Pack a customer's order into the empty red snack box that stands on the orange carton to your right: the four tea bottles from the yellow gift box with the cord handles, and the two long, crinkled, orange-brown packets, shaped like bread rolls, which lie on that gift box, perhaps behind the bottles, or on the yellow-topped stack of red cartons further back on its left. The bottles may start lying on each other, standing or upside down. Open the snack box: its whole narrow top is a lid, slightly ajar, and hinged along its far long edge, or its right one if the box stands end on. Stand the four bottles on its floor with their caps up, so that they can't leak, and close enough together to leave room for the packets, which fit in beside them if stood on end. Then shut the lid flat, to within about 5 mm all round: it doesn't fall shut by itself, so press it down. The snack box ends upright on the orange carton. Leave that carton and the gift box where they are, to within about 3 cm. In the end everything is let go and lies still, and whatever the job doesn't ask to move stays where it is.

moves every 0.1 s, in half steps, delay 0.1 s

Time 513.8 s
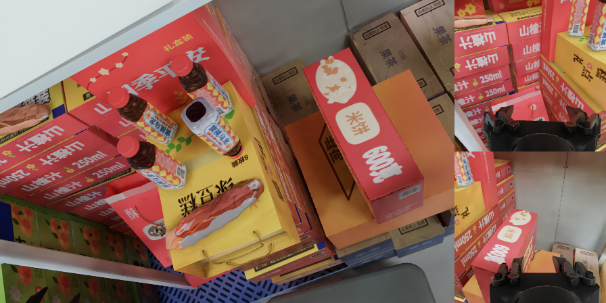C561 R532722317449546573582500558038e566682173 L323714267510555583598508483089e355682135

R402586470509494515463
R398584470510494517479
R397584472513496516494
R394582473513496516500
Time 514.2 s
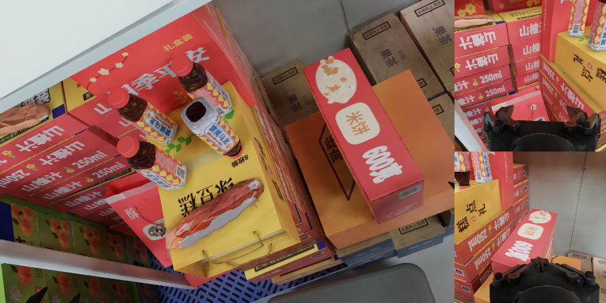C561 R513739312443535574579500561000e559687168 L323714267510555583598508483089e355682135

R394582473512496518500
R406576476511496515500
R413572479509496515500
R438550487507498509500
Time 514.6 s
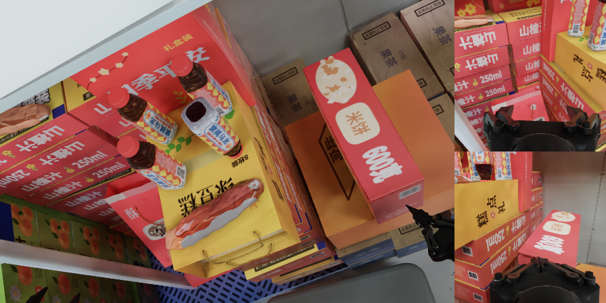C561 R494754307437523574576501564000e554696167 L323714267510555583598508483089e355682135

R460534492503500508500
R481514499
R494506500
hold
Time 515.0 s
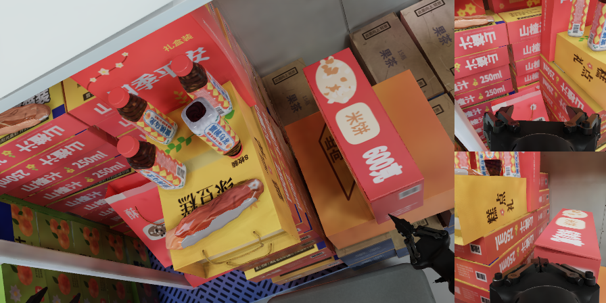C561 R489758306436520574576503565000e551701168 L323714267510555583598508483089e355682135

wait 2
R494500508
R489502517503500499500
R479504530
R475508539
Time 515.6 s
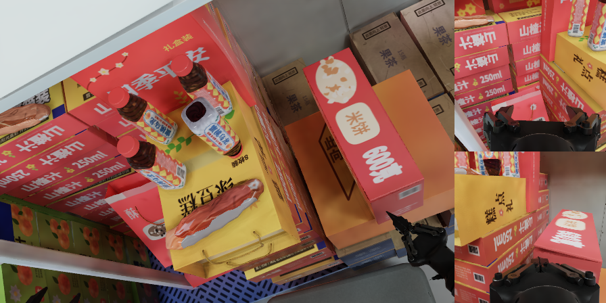C561 R487759309437520575577502564000e551704169 L323714267510555583598508483089e355682135

R474502541502500501500
R476498538
R482496527
R488496519
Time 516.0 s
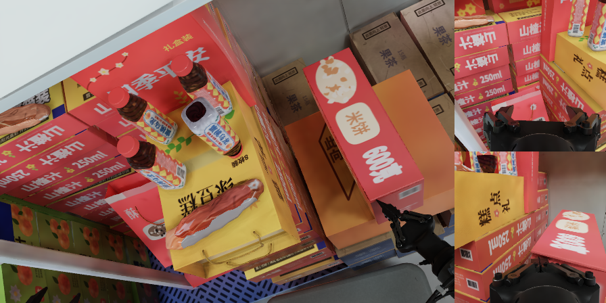C561 R482759316436519575576502564000e551710174 L323714267510555583598508483089e355682135

R497492512
R503486508
R510470508
R511458505
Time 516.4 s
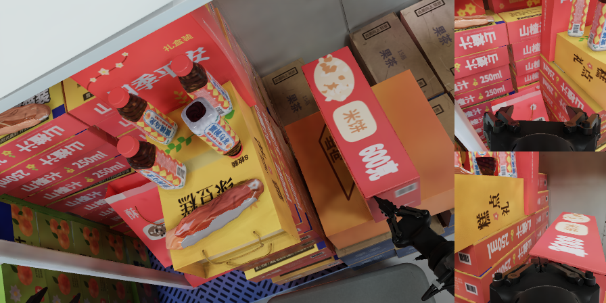C561 R482757317437519575577502564000e551711175 L323714267510555583598508483089e355682135

R513454505
R516456504
R521456507
R523458507
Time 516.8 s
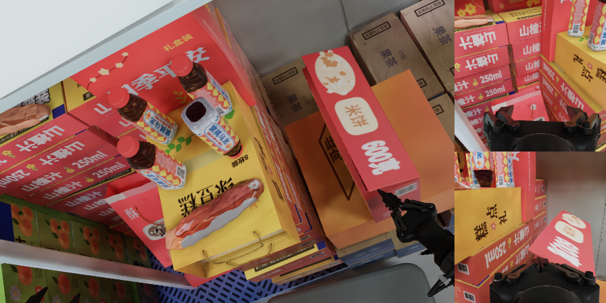C561 R486748318437519575577503564000e553708175 L323714267510555583598508483089e355682135

R527462509
R528464510
R524474510
R518482508
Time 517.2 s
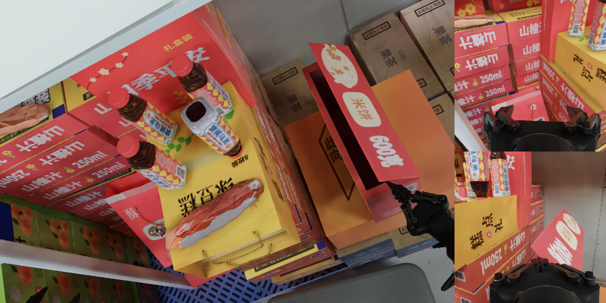C561 R491741320437519575577502564000e555706175 L323714267510555583598508483089e355682135

R509490504
R502496501
hold
hold
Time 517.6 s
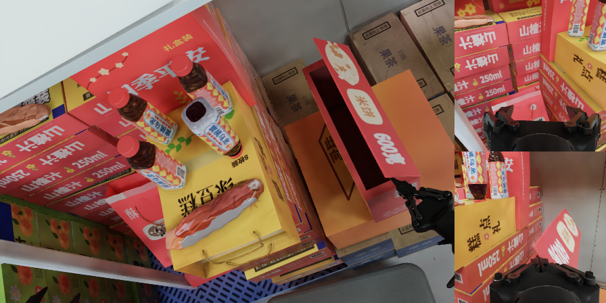C561 R492740321437519575577502564000e556705175 L323714267510555583598508483089e355682135

R494500489
R488500478
R473504467496488494500
R461506460495478487500
R450504464492462477500
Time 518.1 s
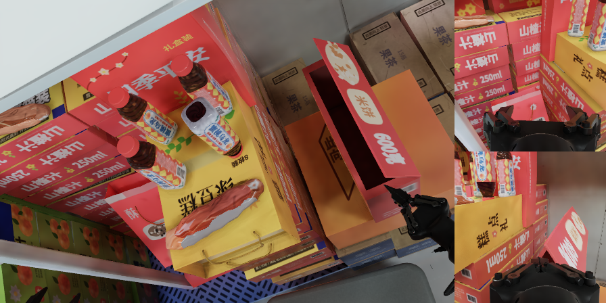C561 R487741315432523570572500570000e560702177 L323714267510555583598508483089e355682135

R441506469487452473500
R440502477489448469500
R439500479492446468500
R442500484492446468500
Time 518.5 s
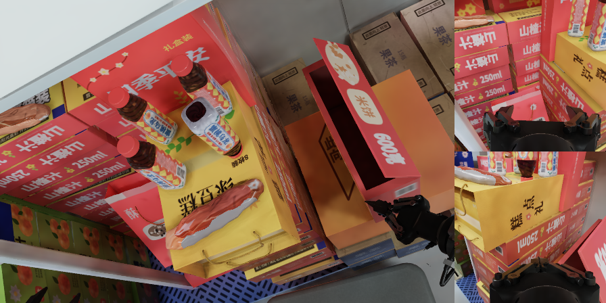C561 R477744308420543541544497590000e575696197 L323714267510555583598508483089e355682135

R446502490491446466500
R451504503492448462500
R457504515493450460500
R470508540495458455500
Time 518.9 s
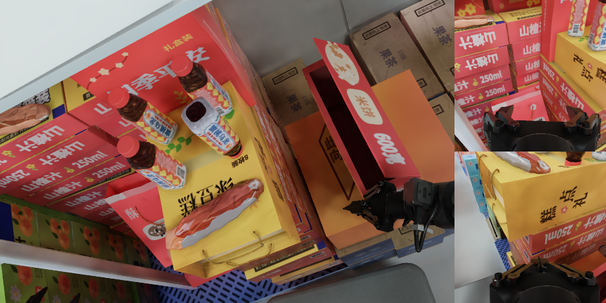C561 R467744306423563509511500599000e585677236 L323714267510555583598508483089e355682135

R486512559498462447500
R502516590502468438500
R506518615506472433500e332300701
R506516635509476432500
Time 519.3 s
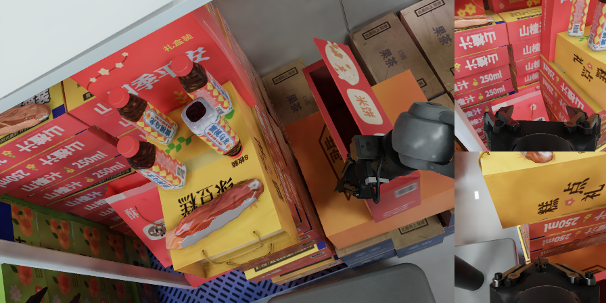C561 R468746322449586496493500600000e570641276 L323714267510555583598508483089e355682135

R508514636509480437500
R513510620507484447500
R515508608508486456500
R527504576505492472500
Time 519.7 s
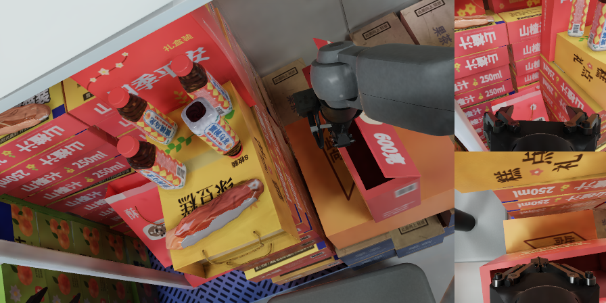C561 R472747347485599497481500598000e541623297 L323714267510555583598508483089e355682135

R537500546502496486500e451476508
R549488527e488474488
R553470524
R553464524
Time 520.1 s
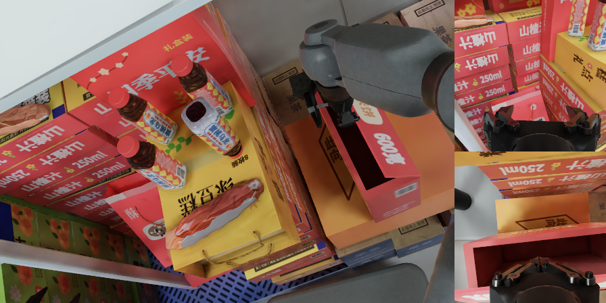C561 R480745353491600497479501598000e533619299 L323714267510555583598508483089e355682135

R555466525
R556472526
R559476525
R561482525
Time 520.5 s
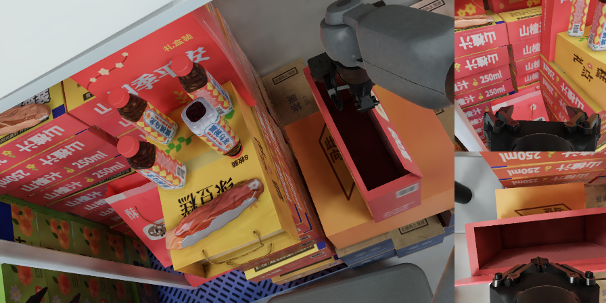C561 R491740357491600497479501598000e538617295 L323714267510555583598508483089e355682135

R561486525
R550492521
R540496514
R521498507
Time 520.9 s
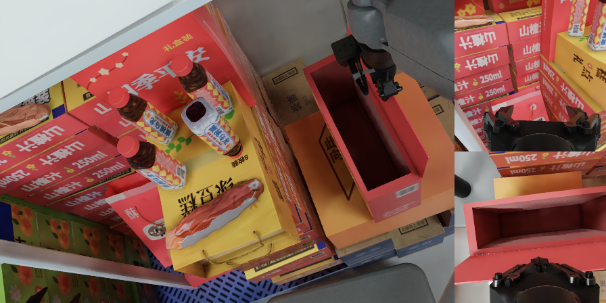C561 R500739361491600497479501598000e542618294 L323714267510555583598508483089e355682135

R509498504
hold
hold
R496488500
R490476498
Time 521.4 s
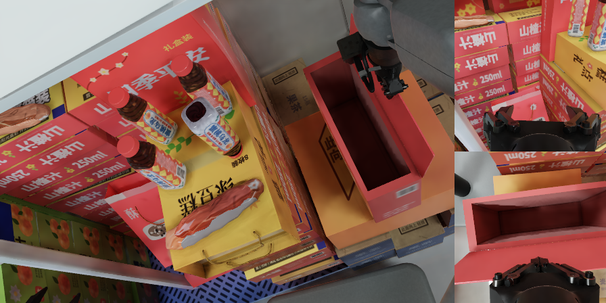C561 R501738361491600497480501598000e542617293 L323714267510555583598508483089e355682135

R470448498501502503500
R451428497501502507500
R430414506502502512540
R420410510500504515540
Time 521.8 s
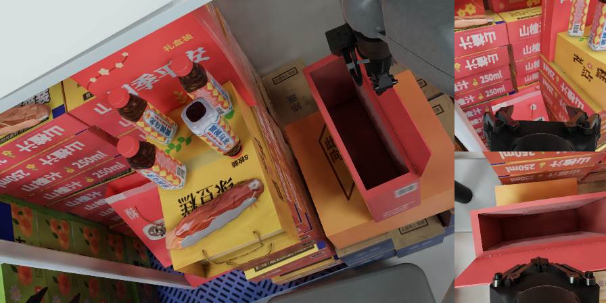C561 R493726360487599497482501598007e541614291 L323714267510555583598508483089e355682135

R411408517499506519540
R407408520500506522530
R406412522500506522517
R405412519497506523508
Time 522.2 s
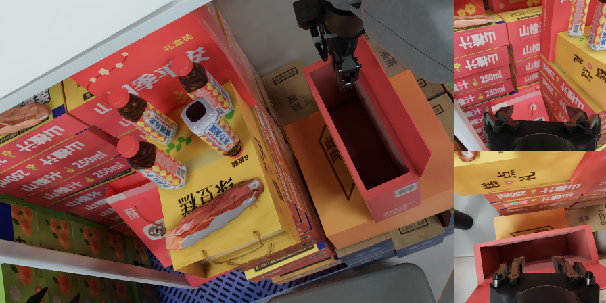C561 R475708362472596496486500599054e537611291 L323714267510555583598508483089e355682135

R406416517497506523500
R407422515498506521500
R407426511499506519500
R405430510499506519500
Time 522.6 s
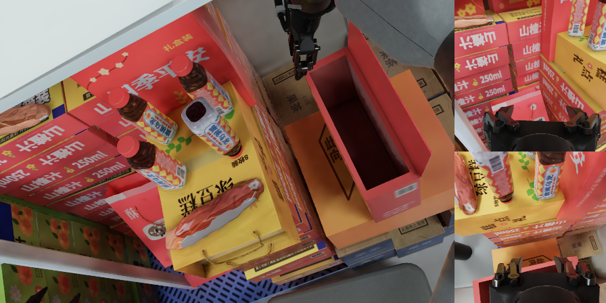C561 R456692365457590496491500600055e532610293 L323714267510555583598508483089e355682135

R403434505499504517500
R400438501498504516500
R392442498498504514500
R390444498498504514500
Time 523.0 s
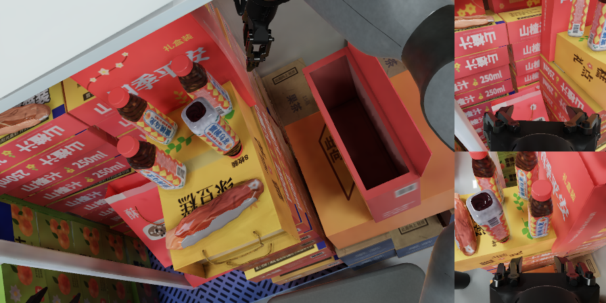C561 R436679366447584497496501600055e525609295 L323714267510555583598508483089e355682135

R396450495499502513500e441486506
R404454497499502513500e442486504
R432470497500502506500
R455480499500500504500
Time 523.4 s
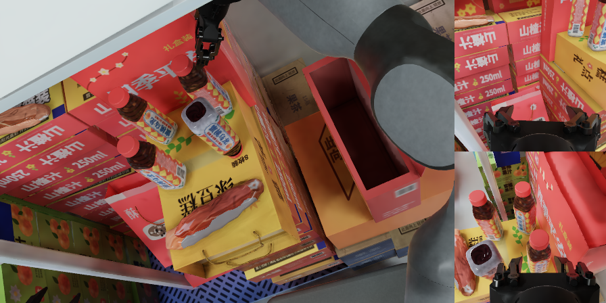C561 R418670365440580497497502600055e516608296 L323714267510555583598508483089e355682135

R477492499
R492498499
hold
hold
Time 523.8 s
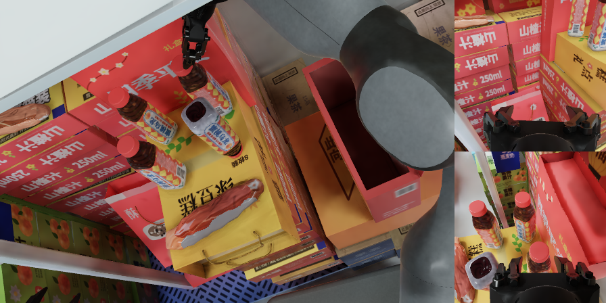C561 R415669365439579497497502600055e513608297 L323714267510555583598508483089e355682135

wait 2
R487514501
R478526502
R470542498
R467550497
R472544495
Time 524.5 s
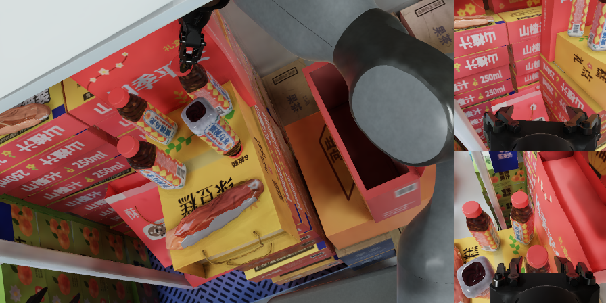C561 R410675366438579498498501600055e511609298 L323714267510555583598508483089e355682135

R479532493
R486514496499498502460e486496498
R493506497499498502460e487492495
R504504502501500498460
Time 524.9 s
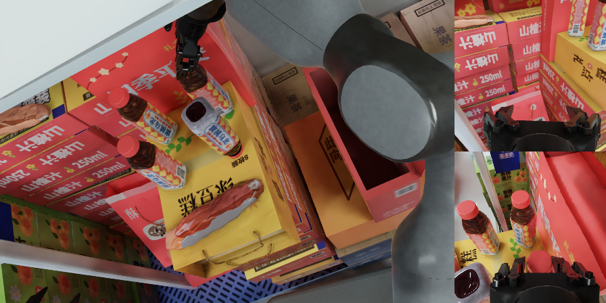C561 R407679365437578496496502600039e509610299 L323714267510555583598508483089e355682135

R504502502501500498462
R504502502501500498462
R504502502501500498462
R504502502
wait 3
R502496501
R502488501
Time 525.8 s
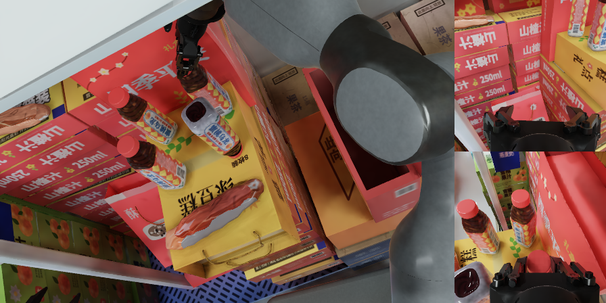C561 R407679365438579496496502600039e509610299 L323714267510555583598508483089e355682135

R507472503500502500490
R513458505499504502490
R533440514501508503490
R554434522503512503490
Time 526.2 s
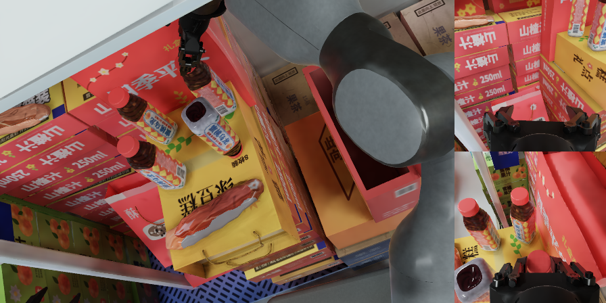C561 R412675366440580497499503600039e511608297 L323714267510555583598508483089e355682135

R579438533502518505490
R595446533502522505490
R605464535502528505490e565474460
R606476536502532505490e564474455
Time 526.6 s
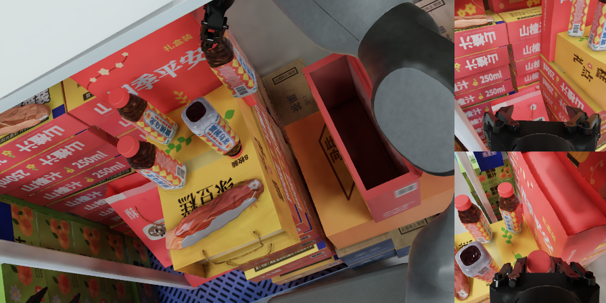C561 R429669373440579507515502599039e520605292 L323714267510555583598508483089e355682135

R609498535500538504490
R606512536500542504490
R604526531500544506490
R601530529501544507490e558490455
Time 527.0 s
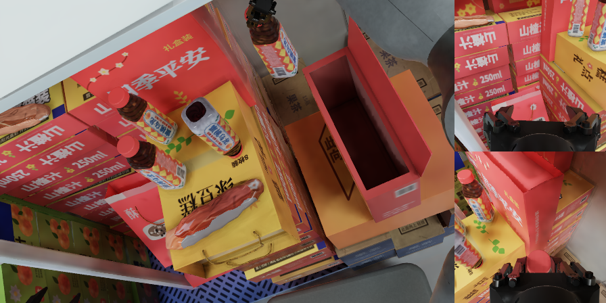C561 R451674381445579525544501590039e533603285 L323714267510555583598508483089e355682135

R595540527501544507490e542488457
R592546530503544503490
R567562521500542504490
R543574511500540506490
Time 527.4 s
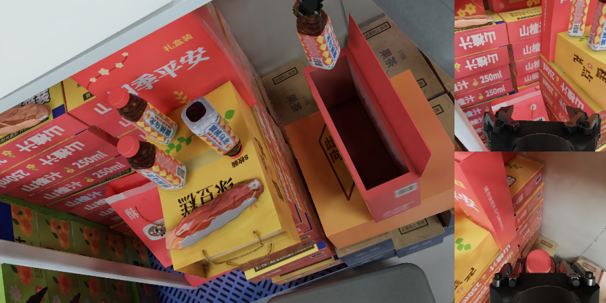C561 R470686389455578543570501571039e540602279 L323714267510555583598508483089e355682135

R511582500500530504490e485490500
R491584496500524504490e464484509
R485562494500514500490
R483540495500508500490
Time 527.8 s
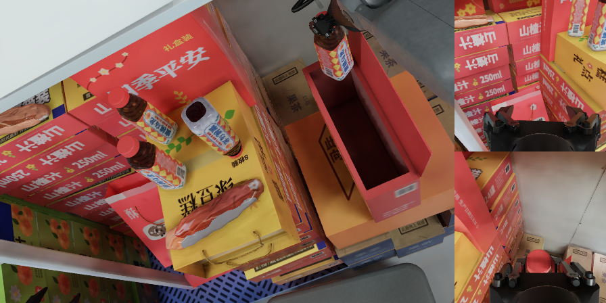C561 R472703389463578551582503557039e540602280 L323714267510555583598508483089e355682135

R485510500
R485496500e485492500
R488486504e488492497
R490486504
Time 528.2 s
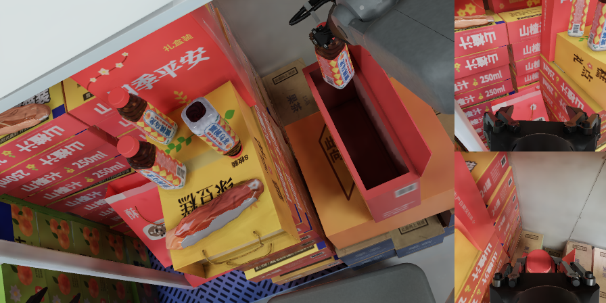C561 R471706388464578551583503555039e538602281 L323714267510555583598508483089e355682135

R491484505
R490484504
R491486505
R494492504
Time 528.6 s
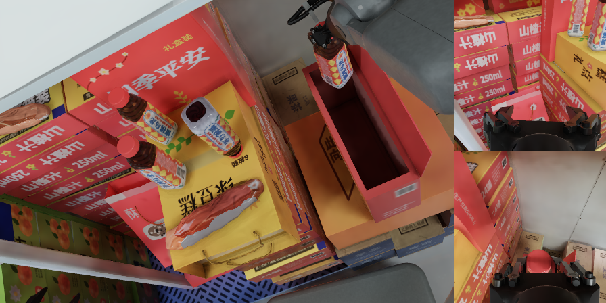C561 R470705388463577551583503555039e537601281 L323714267510555583598508483089e355682135

R498496504
R497496501
hold
hold
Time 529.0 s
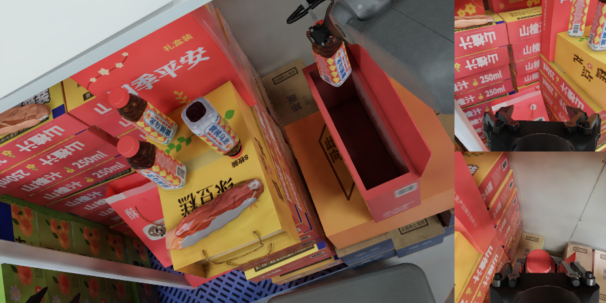C561 R470704389463577552583503555039e537602281 L323714267510555583598508483089e355682135

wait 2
R497512507498498499490
R493524512
R493562517496506498490
R490594518496512498490e460524548
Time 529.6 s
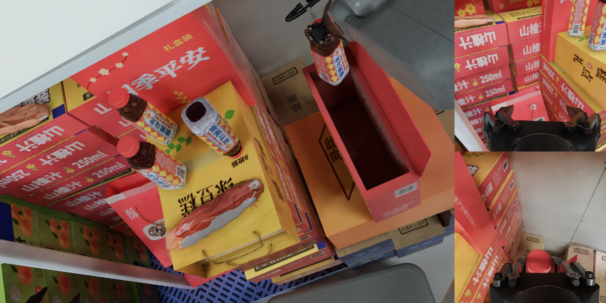C561 R468708392463577552584503554039e534604285 L323714267510555583598508483089e355682135

R494624508494524498490e461534557
R501640498495534496490
R499650487494536498490
R494652482494536500490e485584572
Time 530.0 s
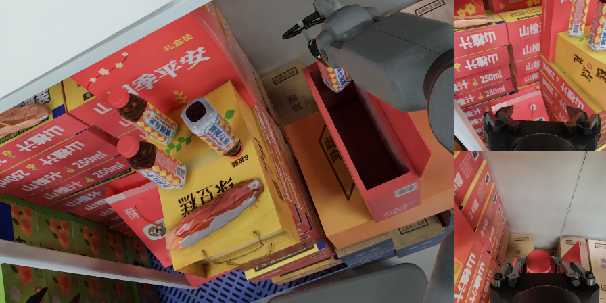C561 R468731395476577559594504533039e528612296 L323714267510555583598508483089e355682135

R496648488494534498490e496604572
R496644490495534502490
R494624498496524500490
R493606501496512498490e497598542
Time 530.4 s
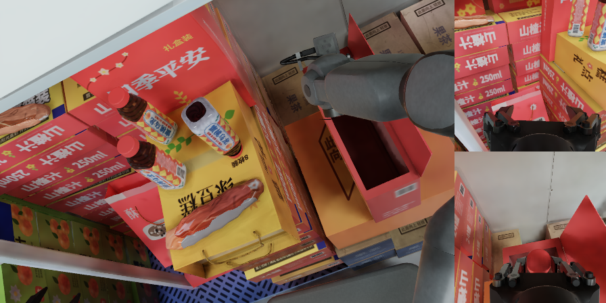C561 R467756396490578562599504511039e525629307 L323714267510555583598508483089e355682135

R492578508e518590529
R497566507
R503544503
R503526499e516536504
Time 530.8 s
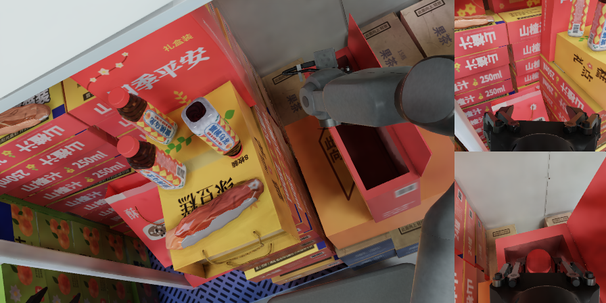C561 R466768398492578562600504508039e525641312 L323714267510555583598508483089e355682135

R499512497498498499514e523532501
R502510496497500501509
R503506497500502500508
R506514492
